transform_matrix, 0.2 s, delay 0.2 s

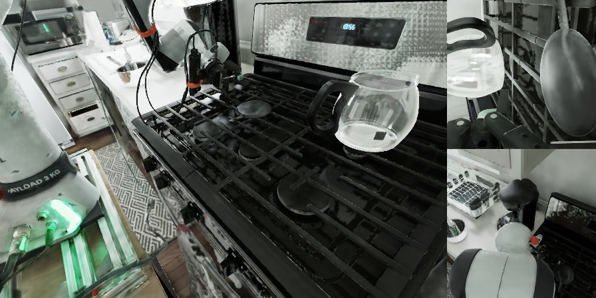R 541 -15 66, 2 -95 -32, -2 32 -95, 80. Camera 125 -504 361, 43 67 -61, 79 -61 -12
matrix: -1.000 -0.023 0.017 0.541 -0.023 0.322 -0.946 -0.015 0.016 -0.946 -0.323 0.066; gripper: 0.080

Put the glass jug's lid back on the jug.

matrix: -0.999 -0.017 0.039 0.543 -0.042 0.326 -0.944 -0.018 0.003 -0.945 -0.327 0.062
